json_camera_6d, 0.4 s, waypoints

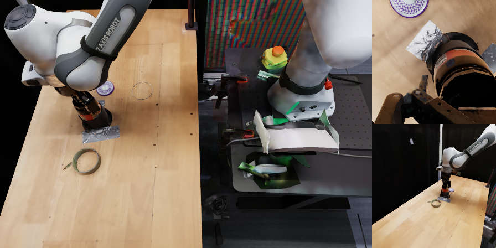R -318 -54 763, 1 45 89, 77 56 -29, 87. Camera 745, -1 -45 -89
{"arm": {"position": [-0.318, -0.054, 0.763], "rotation": [0.632, -0.694, 0.344, 0.775, 0.563, -0.287], "gripper": 0.087}}

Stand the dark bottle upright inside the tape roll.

{"arm": {"position": [-0.315, -0.054, 0.764], "rotation": [0.631, -0.696, 0.343, 0.776, 0.560, -0.290], "gripper": 0.087}}
